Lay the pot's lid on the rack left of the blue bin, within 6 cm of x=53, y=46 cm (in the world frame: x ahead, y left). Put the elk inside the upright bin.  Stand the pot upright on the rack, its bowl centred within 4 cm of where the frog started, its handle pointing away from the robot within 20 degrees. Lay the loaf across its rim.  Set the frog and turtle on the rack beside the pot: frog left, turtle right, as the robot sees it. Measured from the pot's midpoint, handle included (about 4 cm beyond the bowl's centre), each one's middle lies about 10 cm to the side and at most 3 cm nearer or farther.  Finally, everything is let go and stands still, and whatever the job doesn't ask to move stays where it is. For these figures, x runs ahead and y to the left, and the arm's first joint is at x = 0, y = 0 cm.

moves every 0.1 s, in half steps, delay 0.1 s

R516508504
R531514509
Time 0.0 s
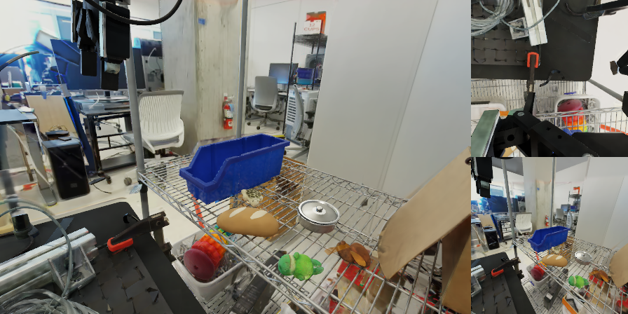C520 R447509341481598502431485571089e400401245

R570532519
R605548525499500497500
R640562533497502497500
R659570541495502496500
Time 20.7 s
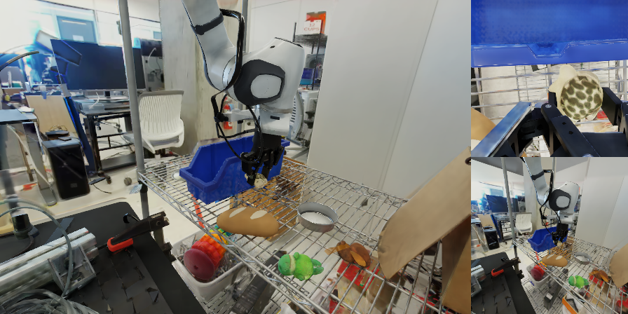C520 R517572395489598515575498566051e458435319

R489482485
R492488492
R494498498
R497504501
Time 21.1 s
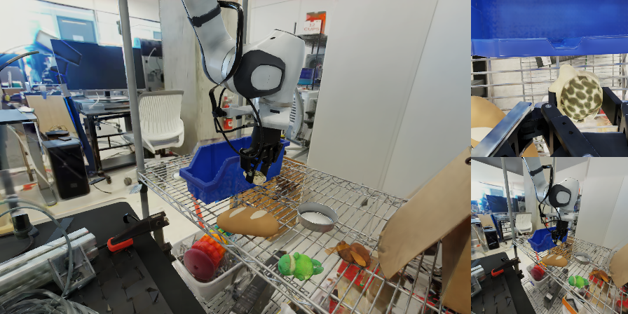C520 R516569392489598513574499567051e457432318

R502506501
R504506502
R505504504
R505504504
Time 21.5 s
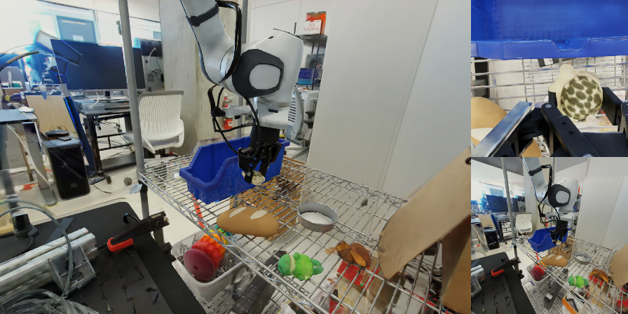C520 R516570392489599513575500566050e456432318

R505504504
R505504504
R505504504
R505504504
R514500487
R523494471501498498490
R542484427498492495490
R553474386497484492490
R543468342495476491490
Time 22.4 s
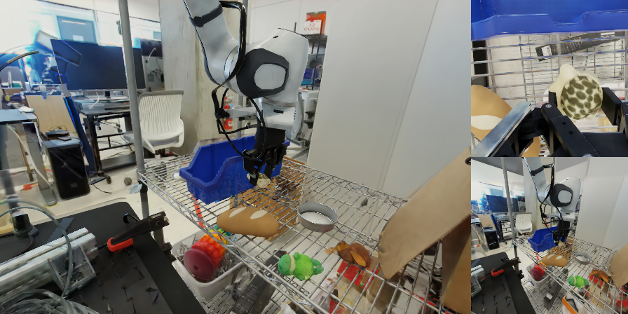C520 R520570387491599511575500567050e457431317

R526462316493472491490
R505464302494470489490
R490470303492468488490
R510474311494468489490
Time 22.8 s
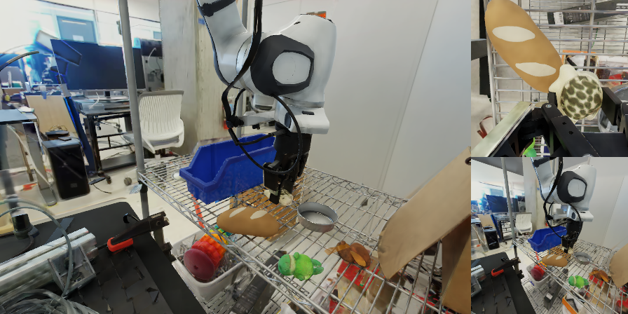C520 R528568361495600504567501574050e458425310

R538478323493468491490
R577482339498476495490
R607484354502484496490
R621502369503488497490
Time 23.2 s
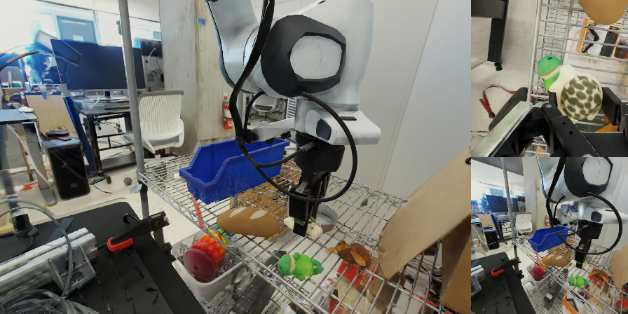C520 R536566334499600498558502581050e460420302

R628520383503490499490
R602560419503492499490
R575596451504492502490
R542610487504492502490
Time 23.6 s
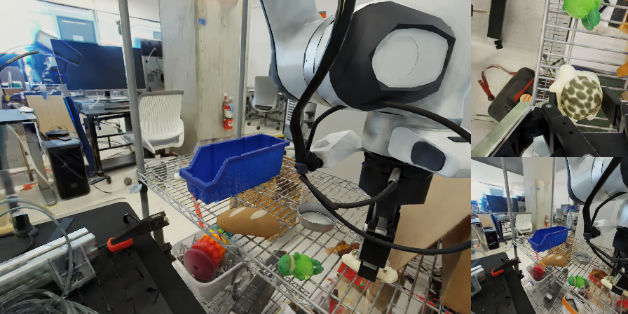C520 R554570313500600497557502582050e469425296

R523610512506494500490
R516588520506494500490
R515564521507496499490
R516534518509496499490
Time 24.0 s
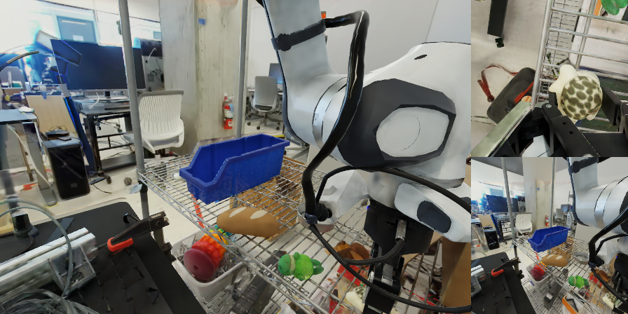C520 R555583312499600496556504583050e476433298

R516514513510496498490
R514502513510496498519
R511500511510498498519
R508500512509498499519
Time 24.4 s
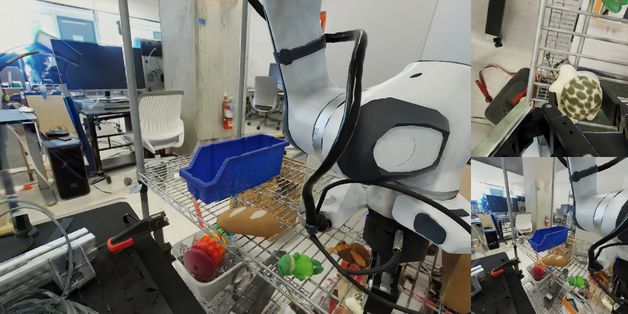C520 R556586313499600496556504583054e478436299

R506502511509496499511
R506502507507496499500
R505502504
hold
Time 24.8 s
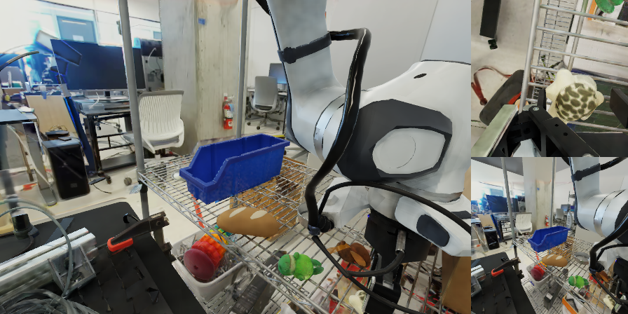C520 R557586314499600500555501583069e478436298

hold
hold
hold
hold
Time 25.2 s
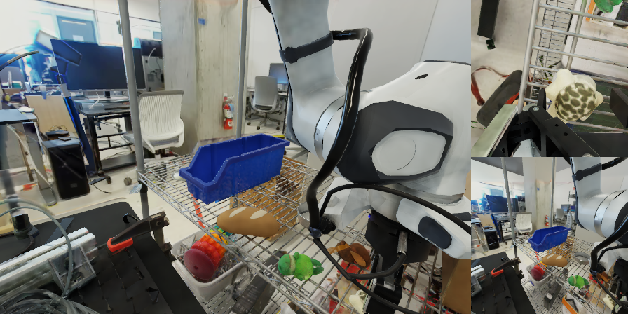C520 R557586314500600500555500584069e479436298

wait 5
R501480498
R501460498
R486428507498494499500
R471398516497486501500
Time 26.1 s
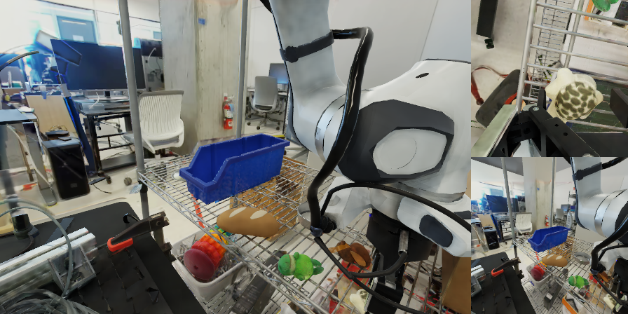C520 R559584315501600501555499584069e477434298

R425394544497456503500
R384402564496430505500
R362426570496422505500
R356446567496424505500
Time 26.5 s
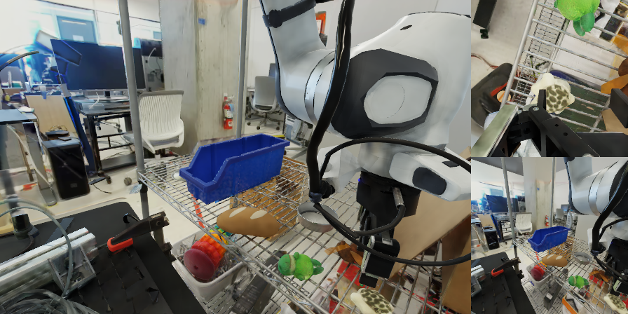C520 R553573324502600501535498594069e471427298

R381462545497444503500
R408472526496464500500
R443478502496480500500
R465482490496490498500
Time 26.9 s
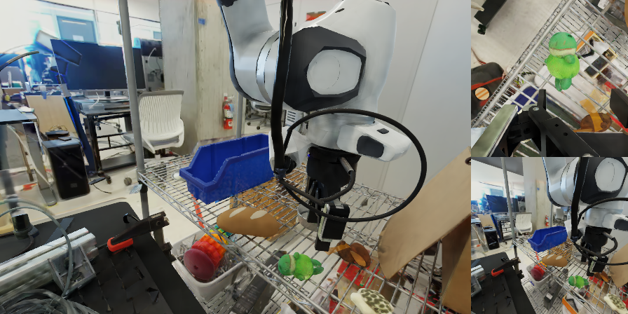C520 R537569335499600501508499600069e464421298

R479484482498494499500
R485486483
R485486483
R487486484
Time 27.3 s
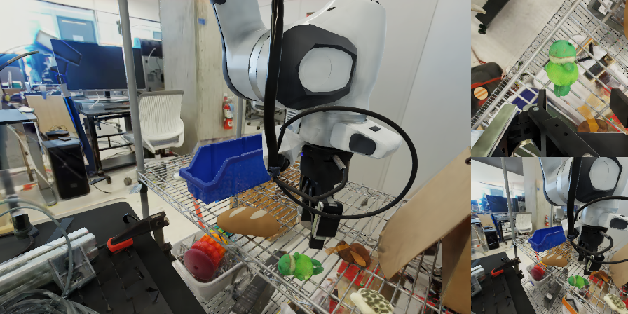C520 R536569335499600501507499600069e463420298

R488486486
R491488490
R496492494
hold
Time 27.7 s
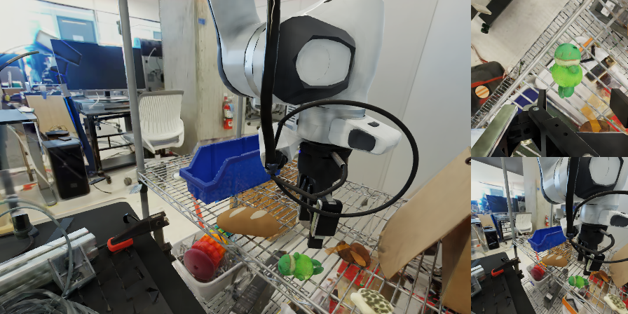C520 R535567333500600500505500600069e462418297

hold
R501504503
R501506503
R501504503
R501504503
R501504503
R501504503
R503504503
R503504503
R504504502
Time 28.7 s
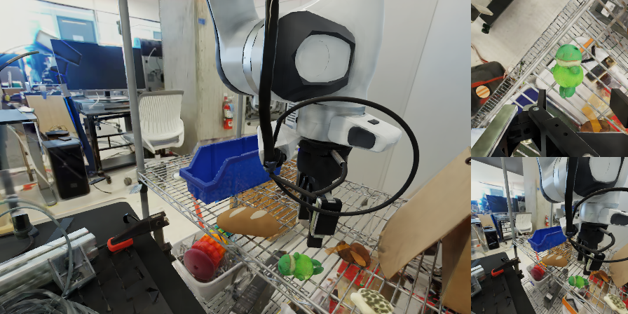C520 R534566333500600500506500600069e461418296

R504504502
R504504502
R504502502
R506500502
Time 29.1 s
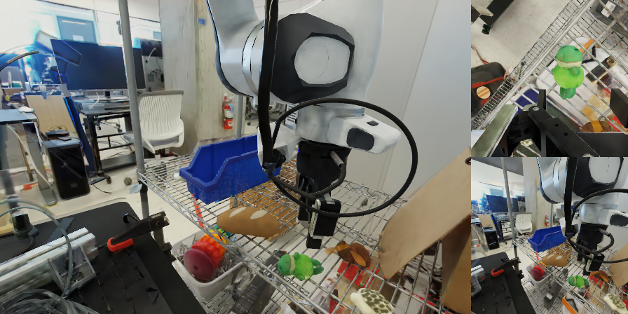C520 R534567333500600500506500600069e461418296

R506500502
R504500502
hold
hold
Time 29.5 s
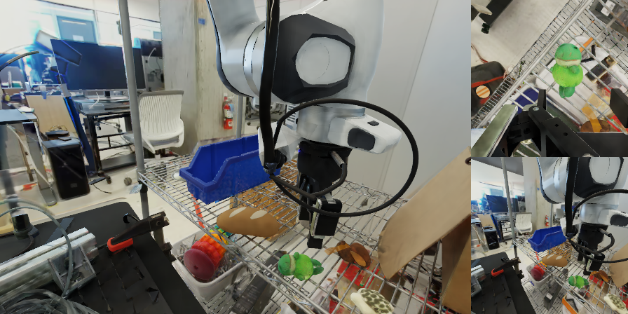C520 R535567333500600500506500600069e462418297

hold
R498516499
R496532498500502500500
R494566498500504500500
R494594498500508500500
R496598498500506500500
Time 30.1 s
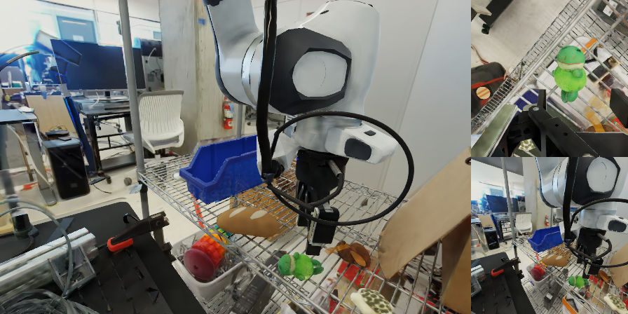C520 R534573332500600499507501600069e464422299

R501592503
R504570506
R505548509
R508526508
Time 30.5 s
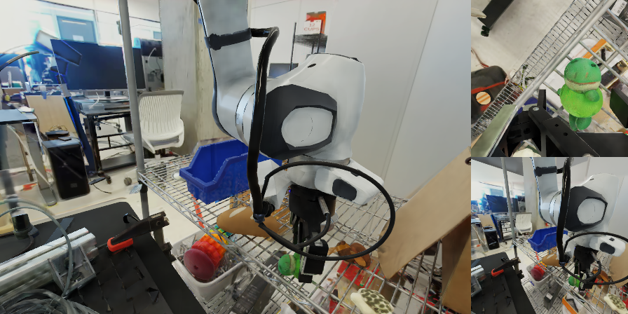C520 R533585331500600498507502600069e469428302

R506510507
R504500506504504500460
R502496505504504502460
R500496504502504501460
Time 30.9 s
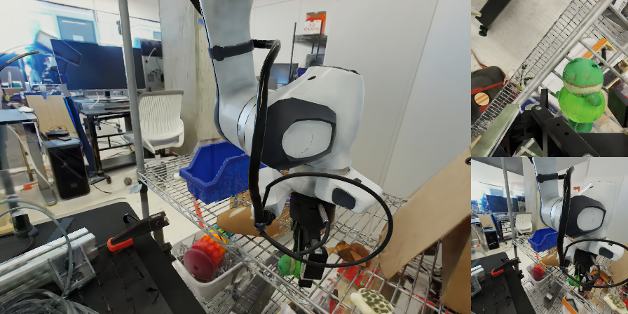C520 R534588332500600499508501600055e471431303

R498498504502502501460
R497498501502500501460
R496498500502500501462
R496498500500498500462
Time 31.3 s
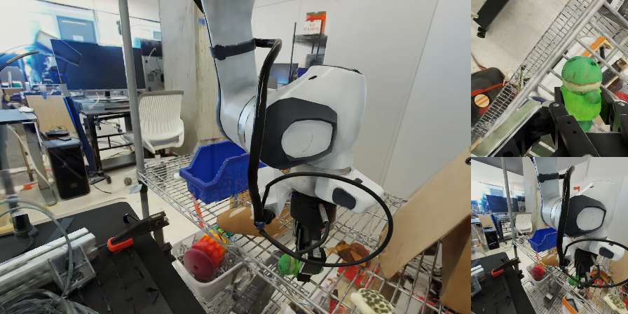C520 R534587333500600500511500599039e471431303

R496498498500496500462
hold
hold
hold
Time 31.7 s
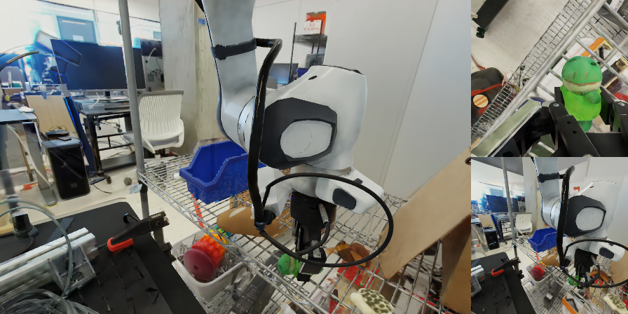C520 R534587333500600500509500600039e471431303

hold
R496488498
R497476497
R499448497
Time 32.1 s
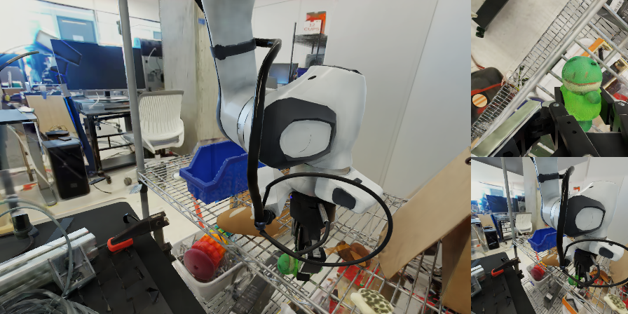C520 R534587333500600500509500600039e470430303

R498424495
R495410491
R489404489
R488420488
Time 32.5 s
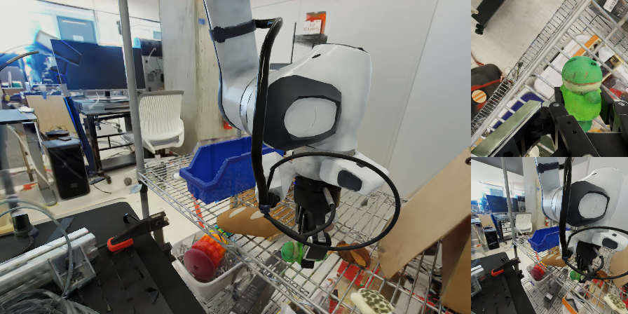C520 R535578334501600501509499600039e467425301

R487436486
R487460484
R488478482
R490490483
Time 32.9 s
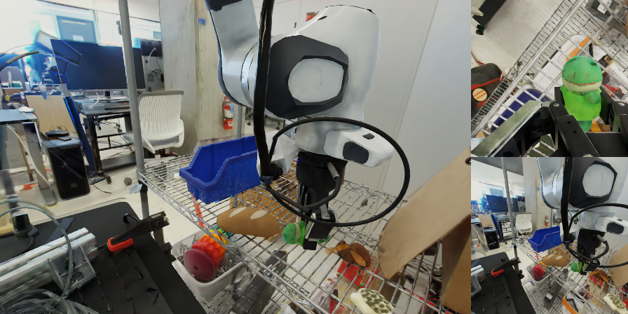C520 R535571334500600502509498600036e463420299

R492494483495502502465
R495492487495500502465
R497492488496500500465
R498490490
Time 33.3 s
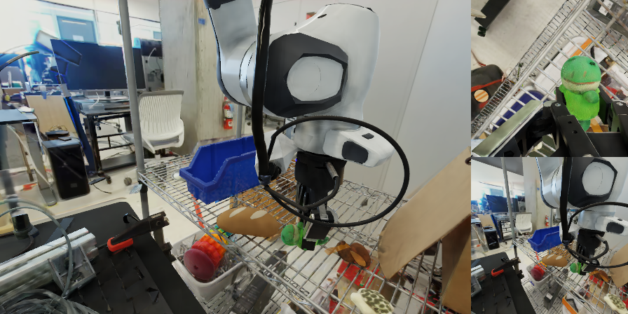C520 R534571333500600501508499600036e463420298

R497492492
R497494497
hold
hold
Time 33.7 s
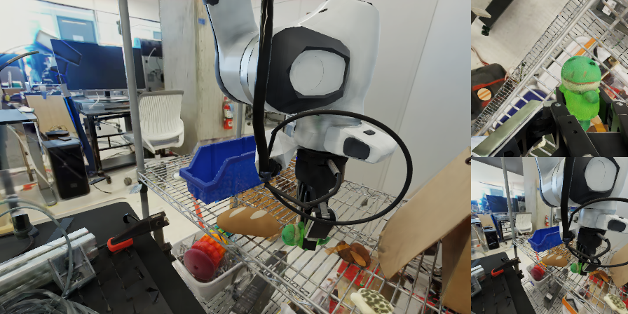C520 R534570332500600500508500600036e462419298

hold
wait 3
R501506518500496500490
R503510534500490500490
R505522576500460500490
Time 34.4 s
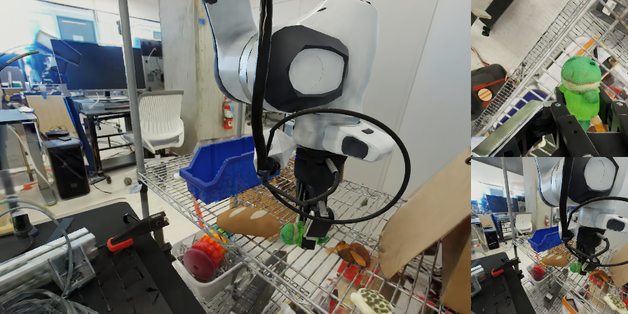C520 R533569333500600500508500600036e462420299

R509534612500432500490
R512556625499416502490
R516576622501412503490
R521590585501436503490
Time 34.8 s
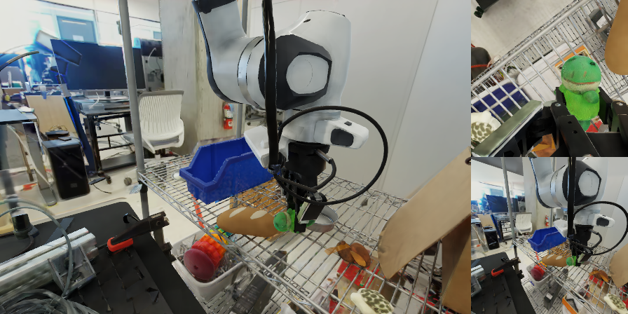C520 R531572349501600499473501596036e464424303

R522596551501460503490
R524584525502478501490
R525568517504486500490
R523546516504490500490
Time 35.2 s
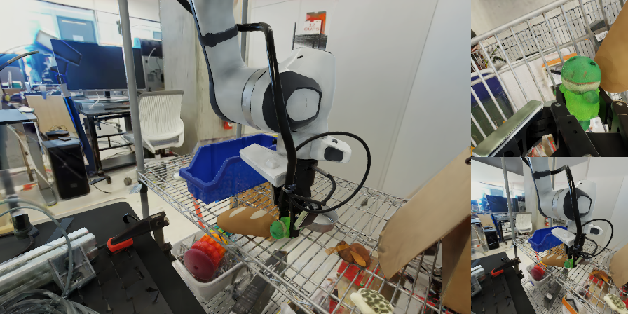C520 R532582353499600497460502592036e468431307

R522530516506494500490
R519518517507494499519
R517514516507494499519
R515514515507494499519
